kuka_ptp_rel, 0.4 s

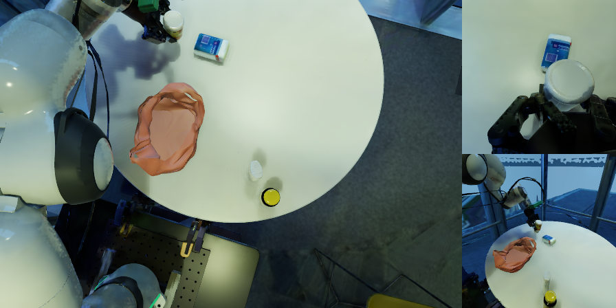R joints 14 49 5 -79 -41 117 -62, 715 107 92, 11 -53 -84, -97 -23 1, 56. Camera 315 -186 921, 14 4 -99, 30 -95 0

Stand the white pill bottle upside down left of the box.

PTP_REL {A1 3.68, A2 4.87, A3 -2.38, A4 3.91, A5 -3.23, A6 -1.78, A7 2.36}
GRIP(37.5)
